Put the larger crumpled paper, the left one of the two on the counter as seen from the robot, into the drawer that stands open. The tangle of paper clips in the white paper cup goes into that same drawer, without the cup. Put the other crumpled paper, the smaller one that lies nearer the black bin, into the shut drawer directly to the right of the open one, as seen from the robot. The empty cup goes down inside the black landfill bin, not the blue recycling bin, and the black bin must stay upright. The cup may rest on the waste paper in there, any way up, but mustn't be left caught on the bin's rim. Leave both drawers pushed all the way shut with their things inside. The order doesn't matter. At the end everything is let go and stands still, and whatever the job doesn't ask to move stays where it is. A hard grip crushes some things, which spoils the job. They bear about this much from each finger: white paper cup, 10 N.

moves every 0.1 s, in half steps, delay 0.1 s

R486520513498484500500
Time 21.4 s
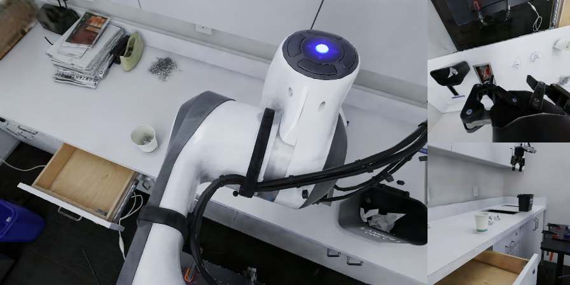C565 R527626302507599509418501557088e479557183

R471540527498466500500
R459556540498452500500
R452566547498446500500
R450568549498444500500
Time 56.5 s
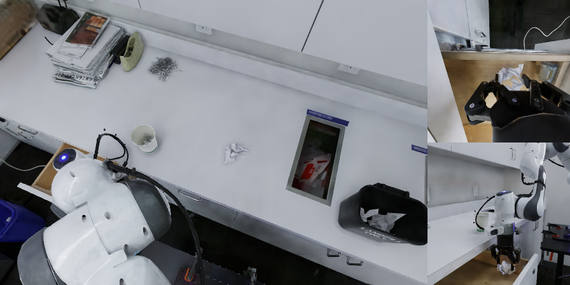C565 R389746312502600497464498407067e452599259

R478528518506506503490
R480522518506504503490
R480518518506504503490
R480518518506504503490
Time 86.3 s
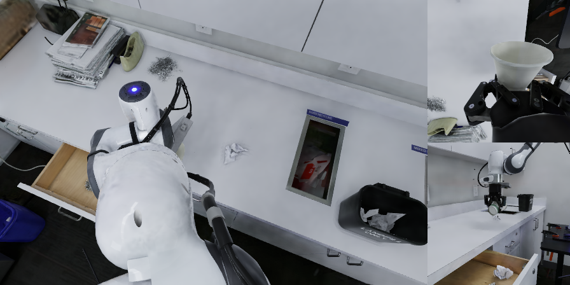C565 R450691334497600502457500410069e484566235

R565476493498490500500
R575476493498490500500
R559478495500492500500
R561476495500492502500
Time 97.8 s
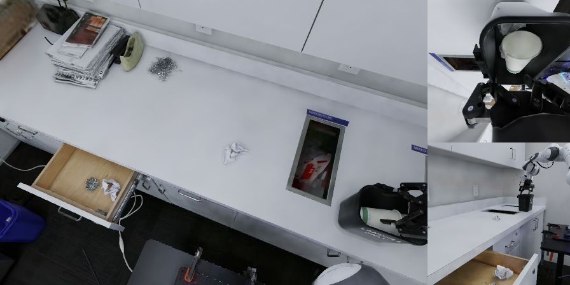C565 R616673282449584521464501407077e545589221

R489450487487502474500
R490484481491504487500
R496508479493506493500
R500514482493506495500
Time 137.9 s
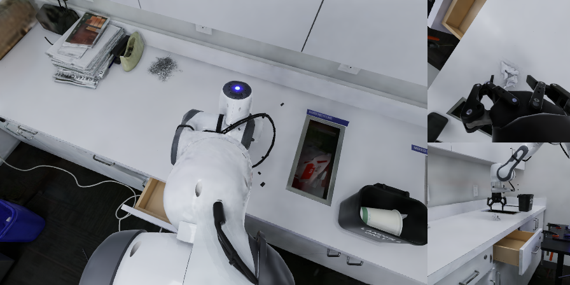C565 R511701338500600497462503593088e489571242

R524502521504512498500
R524502521504512498500
R520502518504510498500
R515500514504508498500
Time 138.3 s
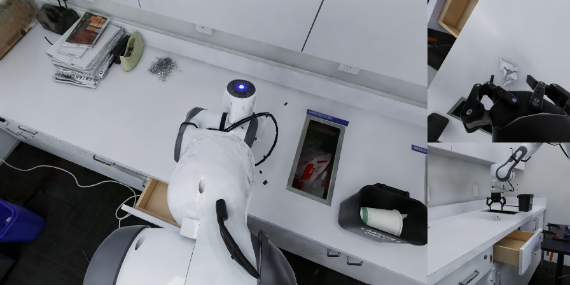C565 R514701340500600498466502594088e490572243

R511500511504506498500
R509500509504506498500
R509500509502506498500
R509502509502506498500
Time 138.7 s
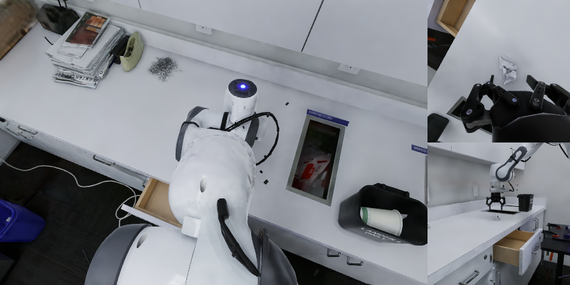C565 R514701341500600499466501594088e490572243

R507502507
R506502505
R504500502
hold
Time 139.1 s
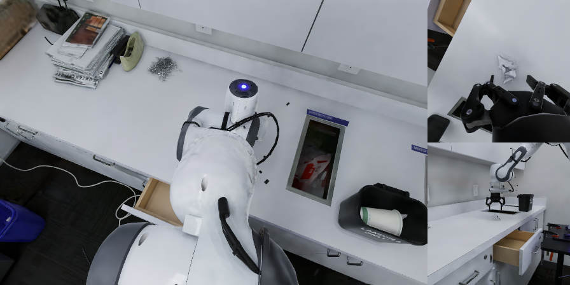C565 R515701342500600500469500595088e490572244

hold
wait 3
R498528500
R496550500
R494562501
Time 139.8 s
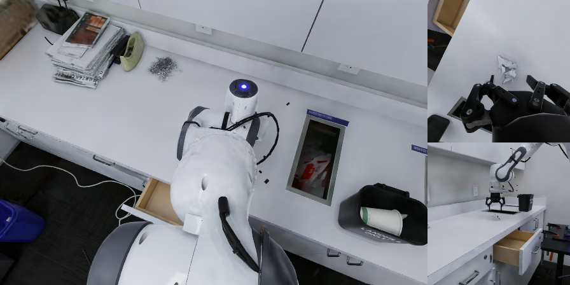C565 R515702342500600500469500595088e490573245

R494564501
R494556501
R494544501
R494532501
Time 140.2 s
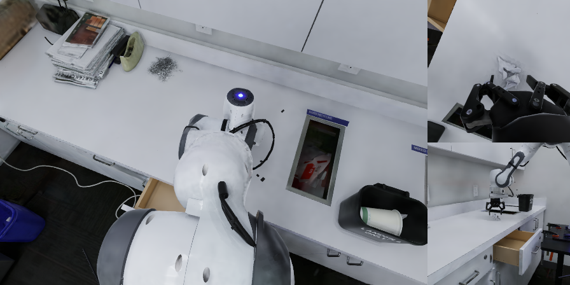C565 R515712342502600499468501595088e490576249

R494522503
R494516503
R494510503
R494506503
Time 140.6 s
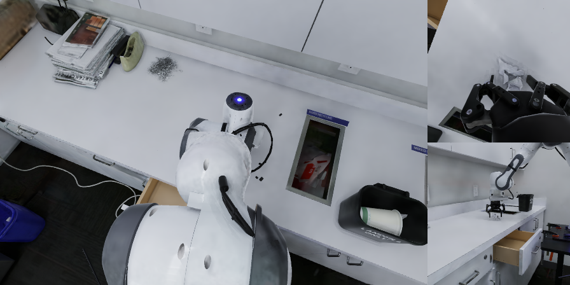C565 R515715342502600499468502595088e490578251

R494502503
R494498503
R494498503502500504460
R496498502502500502460
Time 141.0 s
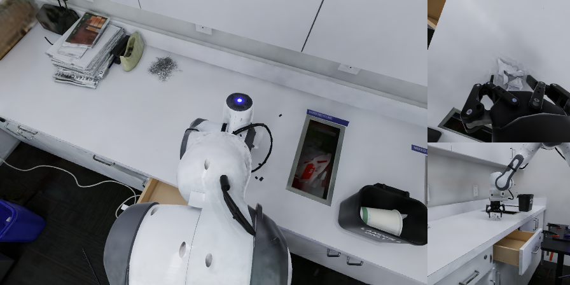C565 R515715342502600499469501595086e490578251

R496500502500500502460
R496500500500500502460
R496500500500500502460
R498500498500498502460
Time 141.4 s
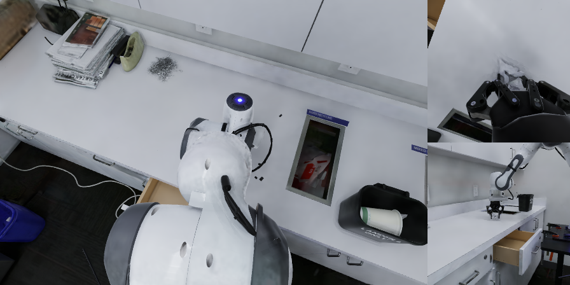C565 R515715342501600500469500595053e491578251

R498500498500498500460
R500500498500498500460
R500500498500498500460
hold
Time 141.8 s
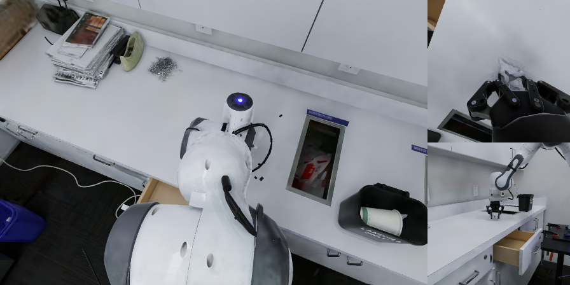C565 R515715342501600500469500595053e491578251

hold
hold
hold
R500494498
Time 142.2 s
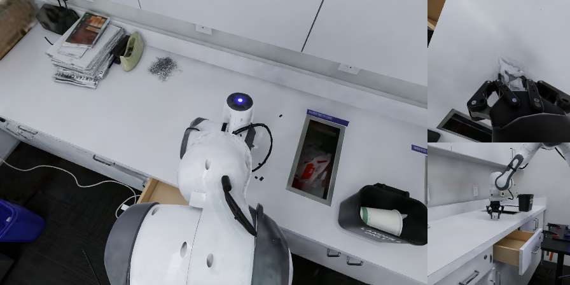C565 R515715342501600500468500595053e491578251

R500490498
R500486498
R500482498
R500482498
R500482498
R500484496
R500486496
R501488494
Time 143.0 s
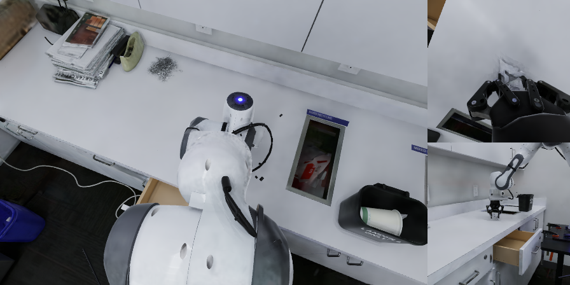C565 R515714343501600500468500595053e491578251

R501492494
R501496492
R501498492
R501500494
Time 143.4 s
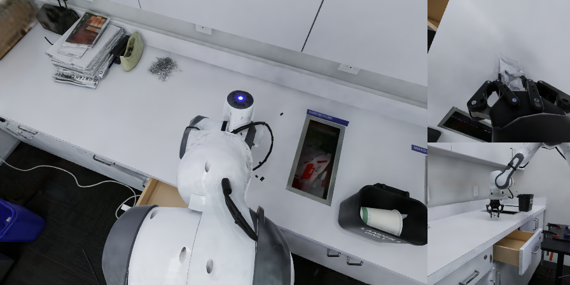C565 R514713343500600500468500595053e491577250

R501500494
R500502496
hold
hold
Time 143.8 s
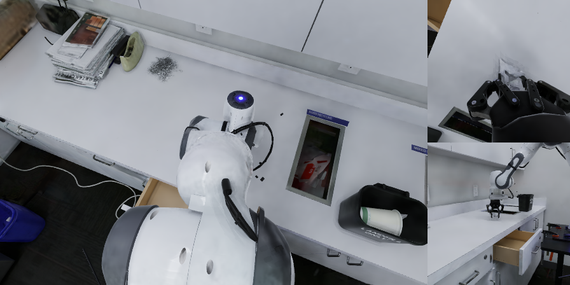C565 R514713342500600500469500595053e491577250

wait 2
R493474487500498500490
R487448474500496500490
R463448457500482500490
R442458443500468498490
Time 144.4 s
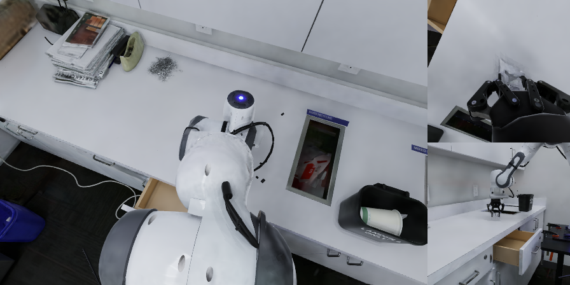C565 R514710341500600500468500595053e490575248

R443476451500472498490
R436490448500468500490
R431498450502462500490
R446500462502466498490
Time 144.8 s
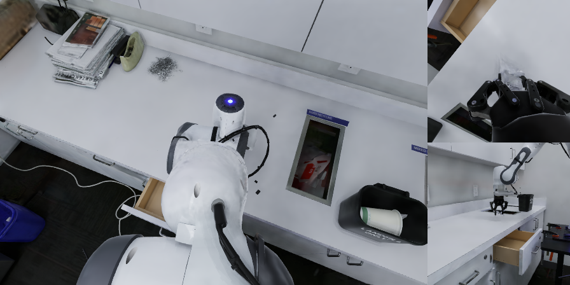C565 R506706333500600498454502589053e488570240

R440500459504464498490
R434498458504460498490
R443498467506466499490
R440496463506464499490
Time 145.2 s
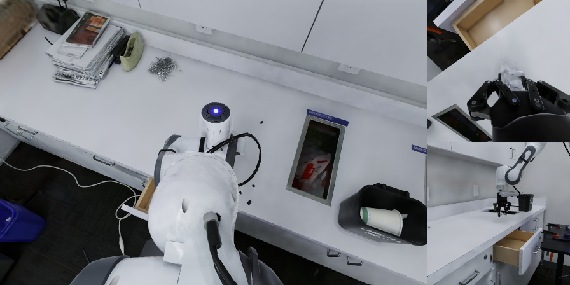C565 R497706326500600497438502579053e487567236

R434496458506460499490
R445496468506466499490
R440494463506462501490
R434494460506458501490
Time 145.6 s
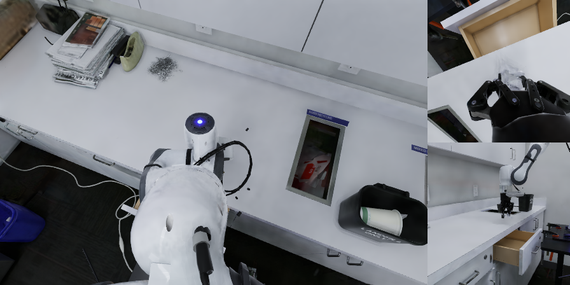C565 R488706319501600497425502566052e485564231

R445494470506466501490
R439494467506464499490
R436494462506460499490
R445494471506466501490
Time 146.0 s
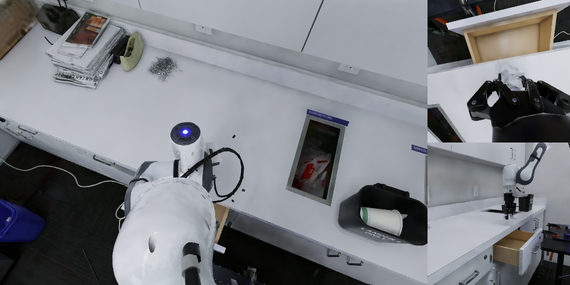C565 R479706312501600497414502551052e484562227

R437494467506464501490
R434494464506460501490
R443494471506466501490
R437494469506464501490
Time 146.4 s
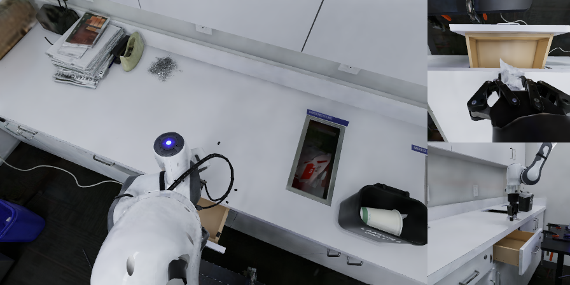C565 R470706305501600497406502535052e482561222

R433494466506460501490
R443494473508466501490
R437496471508464501490
R431500466506460501490
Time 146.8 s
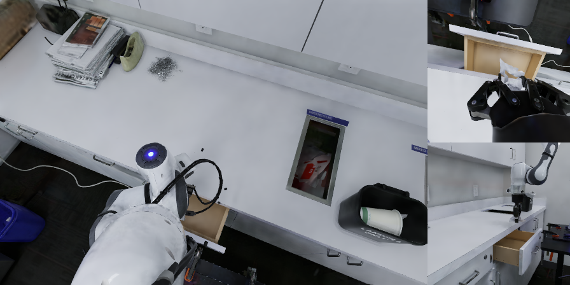C565 R461707298501600497401502517052e480560219

R433516472506462503490
R438532481506468503490
R456558499506478503490
R468582512506486503490
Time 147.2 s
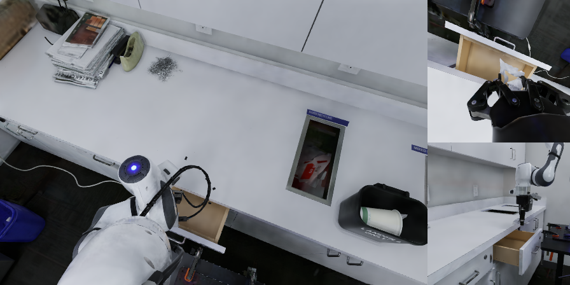C565 R453709292502600498400502500052e478560218

R477572522504492502490
R481584526
R482590532
R484574536
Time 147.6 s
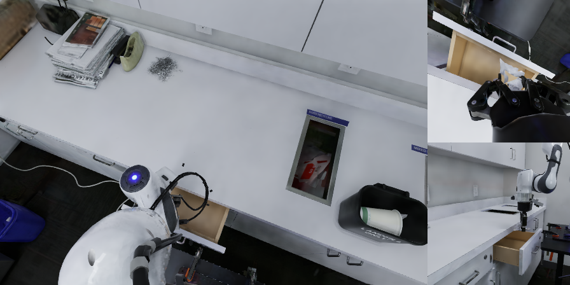C565 R451718291501600498400501494052e476563226

R483584538
R483592538504504500490
R484580536504506500490
R482588532504506500490
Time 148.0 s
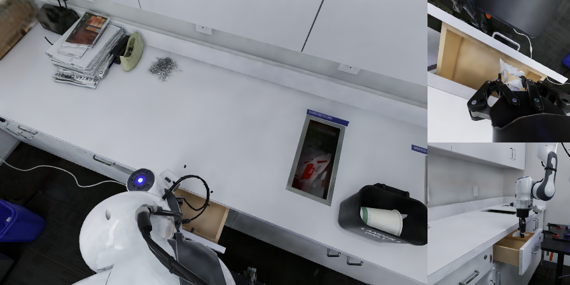C565 R452728292502600498400501493052e474568236

R482590530504504502490
R484590530
R487570529
R487564527504504500490
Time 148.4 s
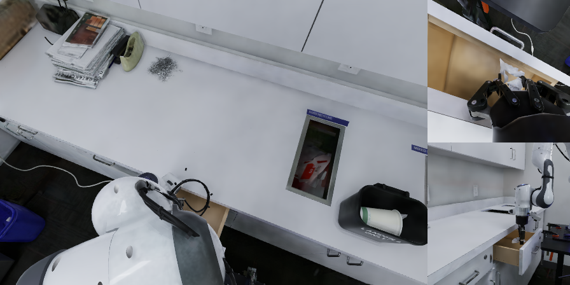C565 R451739292501600498400501493052e471575245

R487556527504504500490
R485552526504504500490
R485548524506504501490
R487544525506504501490
